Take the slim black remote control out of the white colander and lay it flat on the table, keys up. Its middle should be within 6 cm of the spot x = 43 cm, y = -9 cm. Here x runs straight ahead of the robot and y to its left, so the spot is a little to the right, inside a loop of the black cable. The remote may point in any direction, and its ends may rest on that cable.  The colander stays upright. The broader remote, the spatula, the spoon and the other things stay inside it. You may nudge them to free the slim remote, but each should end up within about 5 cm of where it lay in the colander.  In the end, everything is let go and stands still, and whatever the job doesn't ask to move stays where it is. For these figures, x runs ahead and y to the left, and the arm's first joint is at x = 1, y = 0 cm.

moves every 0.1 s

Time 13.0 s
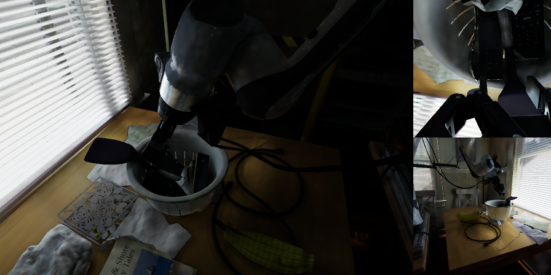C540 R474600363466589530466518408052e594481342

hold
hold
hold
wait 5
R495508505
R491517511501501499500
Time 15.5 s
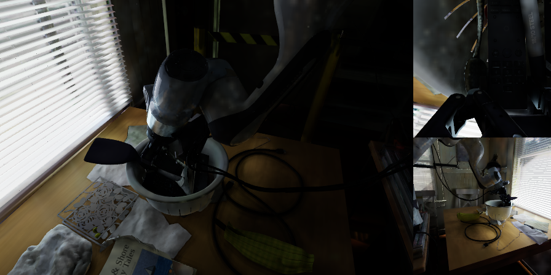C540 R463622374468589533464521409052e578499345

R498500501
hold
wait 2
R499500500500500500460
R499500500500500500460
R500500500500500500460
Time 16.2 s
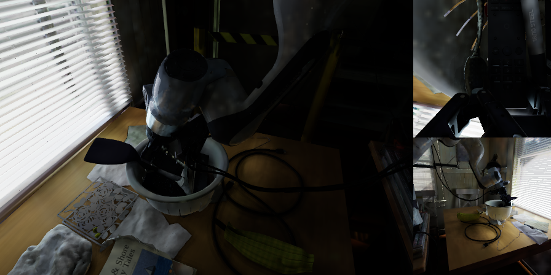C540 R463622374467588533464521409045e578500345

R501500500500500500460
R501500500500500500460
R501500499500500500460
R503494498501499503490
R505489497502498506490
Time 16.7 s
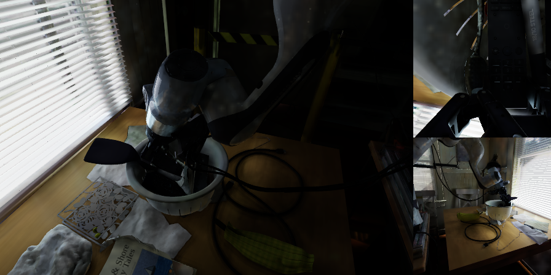C540 R462622374466588533465521409045e578500345

R506483496502498507490
R509478495502499507490
R504468496502500505490
R499459497501501504490
R494452498
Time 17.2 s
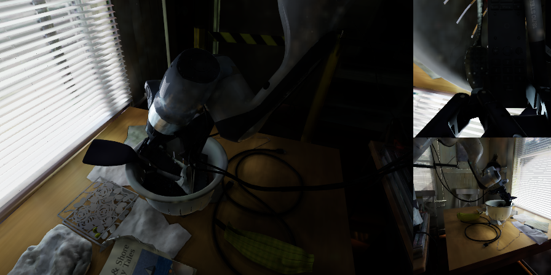C540 R460617373458584535466521408045e579498342

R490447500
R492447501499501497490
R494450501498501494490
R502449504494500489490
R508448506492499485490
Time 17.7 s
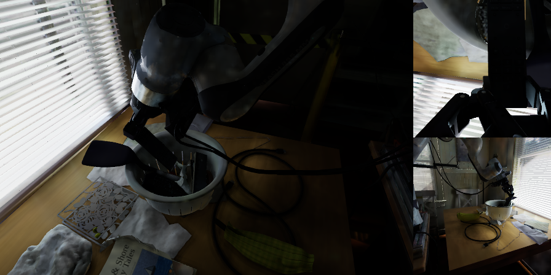C540 R455600375461586533465520408041e583493344

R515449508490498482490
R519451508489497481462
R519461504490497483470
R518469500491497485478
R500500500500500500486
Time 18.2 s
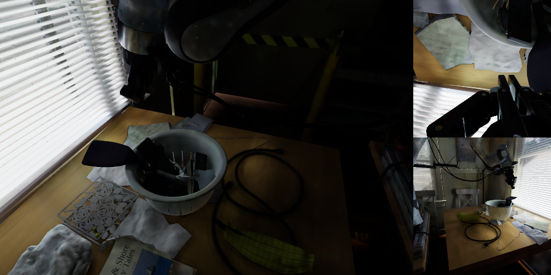C540 R458584380475594525470517406004e587489349

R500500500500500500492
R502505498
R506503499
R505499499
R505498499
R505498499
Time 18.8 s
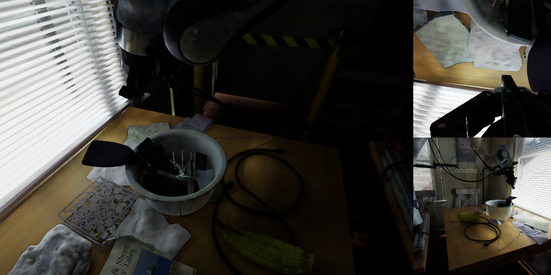C540 R457585380474593525470517406000e587490349

R509508491503505501540
R513518483506510504540
R519531472510516507540
R525540463512519509540
R528539463511519510532
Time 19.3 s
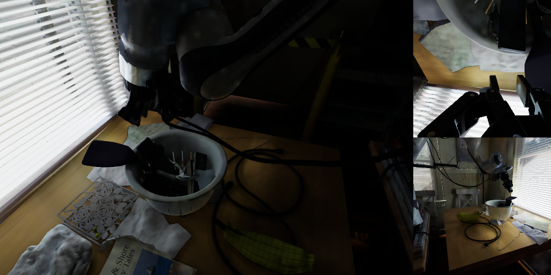C540 R459595373474589538455523414033e585490342

R528534467510518510523
R524524477508515508515
R519518485506512507506
R512510493503507504500
R509505498502504502500
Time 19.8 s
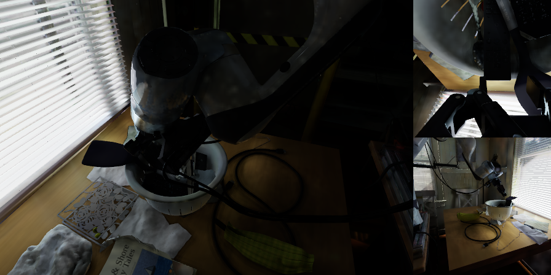C540 R465603364473582550440526425052e584490332

R506503501
R505502502
R505502500
R505502499
R504502498
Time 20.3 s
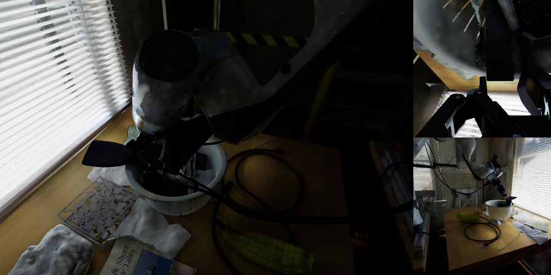C540 R465603364473582551439526426052e584490332

R504501498
R503500499
hold
R501498500
R500498500
R500498500
R500498500
hold
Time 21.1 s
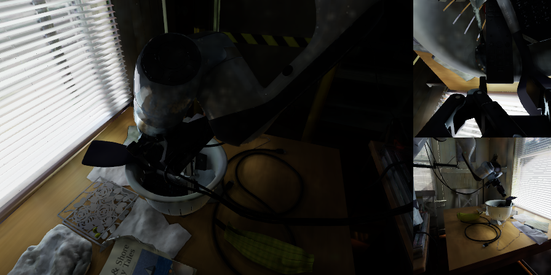C540 R466604364473582551438527426052e584490332

hold
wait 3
R498510505500500501500
R495520511501500502500
R491529516
R487536518502500502500
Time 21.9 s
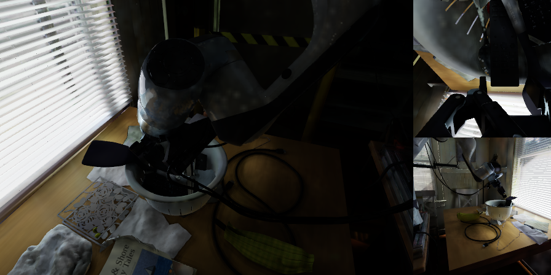C540 R467607367473581552438527426052e583491332

R485536516
R482531513
R479526511
R478522511501500503500
R479521511
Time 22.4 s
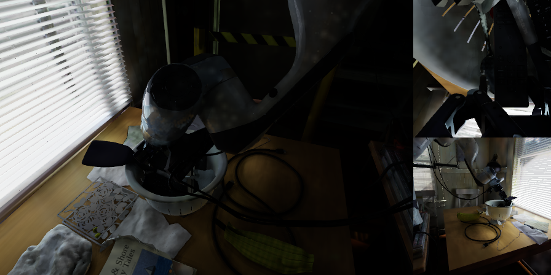C540 R466615371473580553438528427052e579496332

R480521511
R482517508
R483513506
R485509504
R486507503
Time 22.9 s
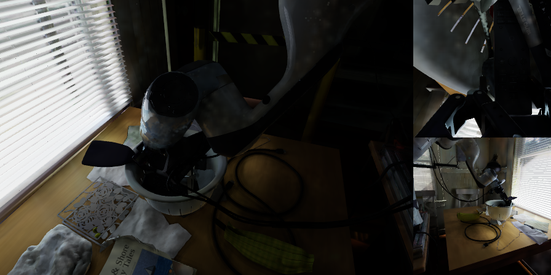C540 R464618373473580553438528427052e577500333

R486507503
R486507503
R487507503
R491506503
R495504502
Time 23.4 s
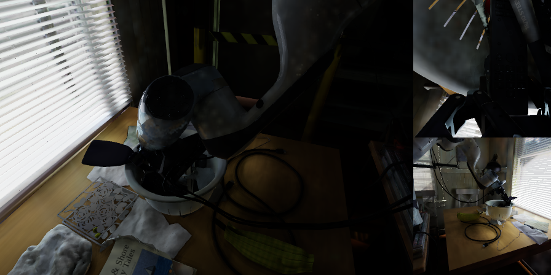C540 R461620374472579554437527427052e576502333

R498501499
R500499497
R501499497
R501499497
R501499497
R501498497
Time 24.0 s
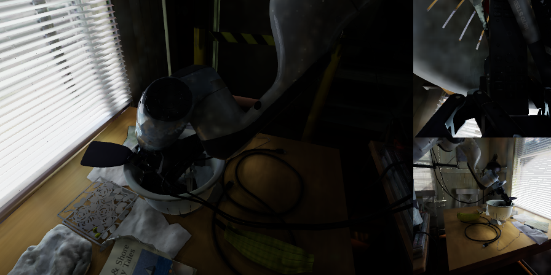C540 R460620374471579553437527427052e575503333

R502498498
R502499499
R502499500
R502499500
R502499501
R502499501502503499500
R502499501504506498500
R502499500505508498500
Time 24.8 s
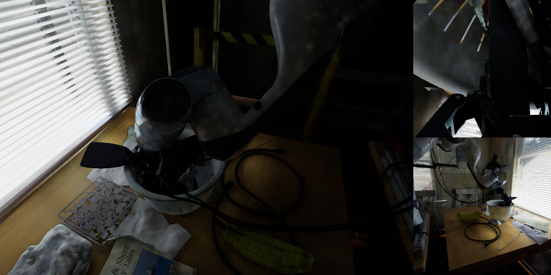C540 R461620374473579555436528428052e575503333

R501499500506508498500
R499501500505506499500
R499503500503504499500
R499504501502503499500
R499504502
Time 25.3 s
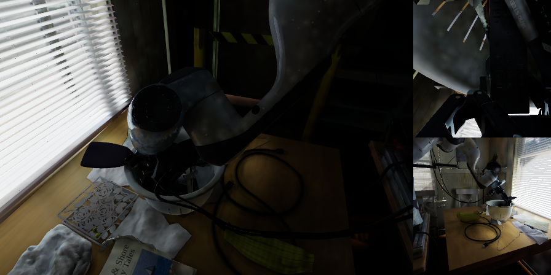C540 R461619374476577559433530433052e575504331

R499503501
R499503501
R499503501
R499502501
R500502501
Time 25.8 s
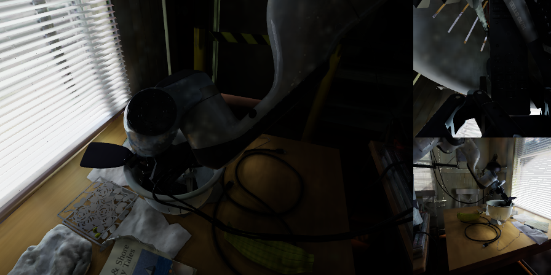C540 R461620374478577560431531434052e574505330

hold
hold
hold
hold
R500500500500499500460
R500500500500499500460
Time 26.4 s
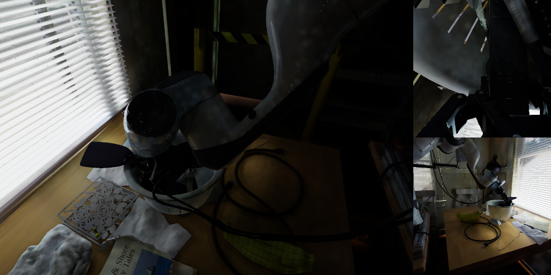C540 R461620374478577560432532434047e574505330

R500500500500499500460
R500499500500499500460
R500499500500500500460
R500499500500500500460
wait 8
R502496500500500502490
R503492499501500504490
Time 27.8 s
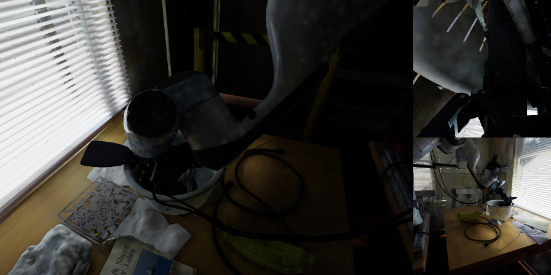C540 R461620374478577560432532434045e574505330

R504488499501500506490
R505484499502500507490
R501476500501500506490
R498469501501500505490
R495463502500501503490
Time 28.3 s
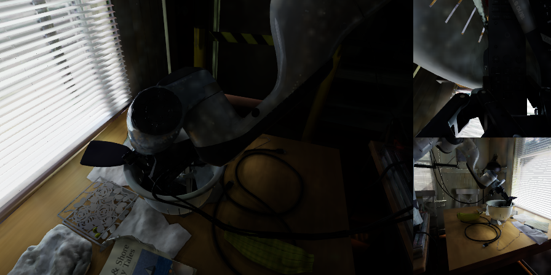C540 R459616374473575561431529434045e575504329

R493460503
R492460503
R492461504
R493462505
R494464504499500498490
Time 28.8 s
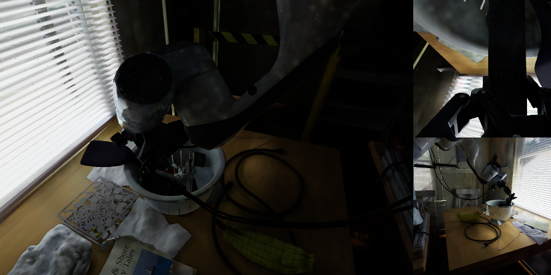C540 R454603376471573561431528434045e577500330

R497464503497499496490
R500463502495497495490
R507459502492495492490
R512455503490492490490
R517454503488491489490
